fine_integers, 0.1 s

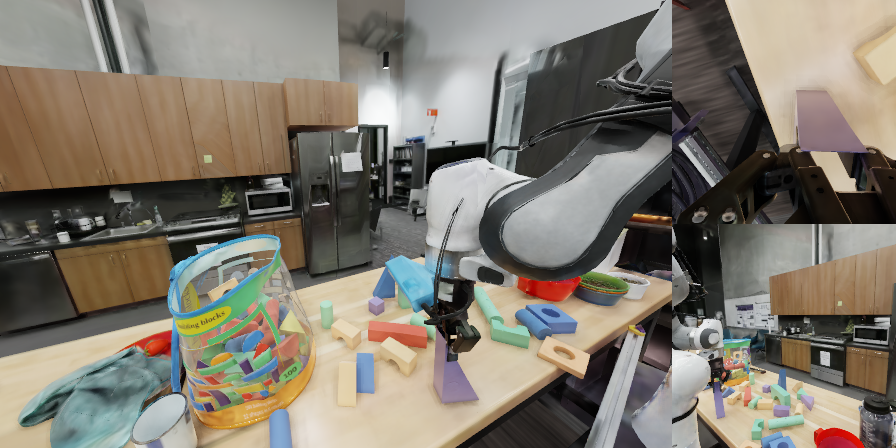R 289 209 120, -2 1 -100, 84 -54 -3, 29. Camera 113 560 475, 80 -54 -27, -57 -82 -7
28895,20938,12015,-27353,-14971,198,2877

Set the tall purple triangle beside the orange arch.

29355,20794,11463,-27587,-14947,-26,0
